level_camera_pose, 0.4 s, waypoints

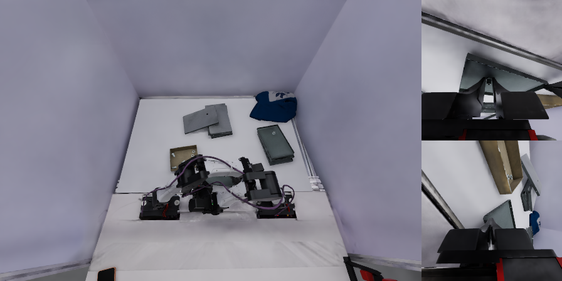R -40 944 273, -37 49 79, 31 -74 60, 0. L 136 947 295, 0 100 -2, -93 -1 -37, 19. Camera 969, 0 87 50, 100 0 0
R490736318463549579531426560000 L534737324500600498407499463019

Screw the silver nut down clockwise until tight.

R491736319463549579530426560000 L533740325498600500401498510000
